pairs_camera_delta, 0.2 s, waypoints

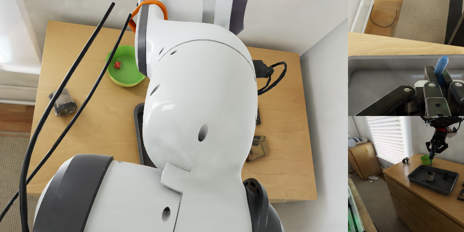R 66 24 742, -4 90 44, -96 8 -26, 7. Camera 850, 23 -30 -93

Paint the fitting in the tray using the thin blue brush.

position x=-2 y=+4 z=+6 rotation rx=-0.5 ry=+0.0 rz=-0.3 grip=-7
